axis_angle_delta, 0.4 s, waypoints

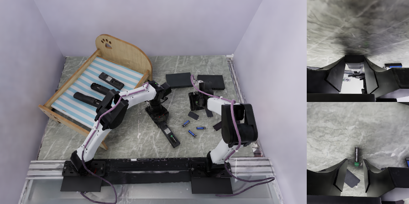R 353 -265 18, 54 12 -84, 22 -98 0, 36. L 247 -69 15, -20 -13 -97, 52 -85 1, 41. Camera -168 -15 958, 50 -1 -86, 1 -100 2

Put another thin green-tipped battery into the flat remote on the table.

right position: -0.1 -0.3 0.0; rotation: -0.14 0.60 -0.79 1.3; gripper: 0.0
left position: 0.0 0.0 0.0; rotation: 0.25 0.06 -0.97 0.1; gripper: 0.0
